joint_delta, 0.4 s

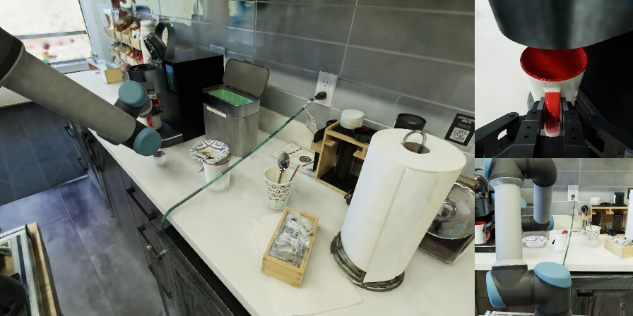R joints -172 -65 113 -178 -49 -36, 594 379 130, 40 71 -58, 87 -50 -2, 17. Camera 225 -577 555, 55 63 -55, 75 -66 1

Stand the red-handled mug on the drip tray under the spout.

R501509495492500501483
